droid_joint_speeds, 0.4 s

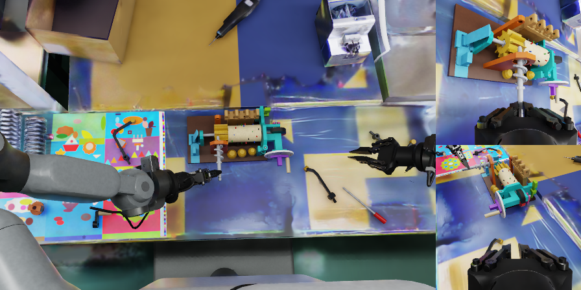R joints 81 5 -154 93 50 12 -44, 367 -345 151, 23 63 -74, 94 -35 -1, 15. L joints 153 51 -60 -110 -147 -16 7, 338 17 104, 28 -68 -68, 1 -71 71, 9. Camera 136 23 1135, 26 -1 -96, -3 -100 0

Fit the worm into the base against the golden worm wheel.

[0.00, 0.00, 0.00, 0.00, 0.00, 0.00, 0.00, 0.82, -0.01, 0.01, -0.02, 0.05, -0.03, 0.06, 0.01, 1.00]
